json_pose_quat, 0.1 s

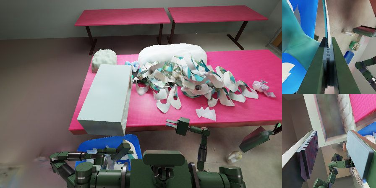R 418 -119 178, 32 95 -7, -22 0 -98, 37. L 234 169 19, 18 -67 -72, 39 -62 68, 0. Camera -101 76 1132, 65 2 -76, 2 -100 -1
{"right": {"position": [0.418, -0.119, 0.178], "rotation": [0.681, -0.706, 0.192, -0.040], "gripper": 0.037}, "left": {"position": [0.234, 0.169, 0.019], "rotation": [0.373, 0.901, 0.220, 0.011], "gripper": 0.000}}

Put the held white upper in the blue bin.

{"right": {"gripper": 0.036}, "left": {"position": [0.234, 0.170, 0.016], "rotation": [0.372, 0.902, 0.220, 0.012]}}
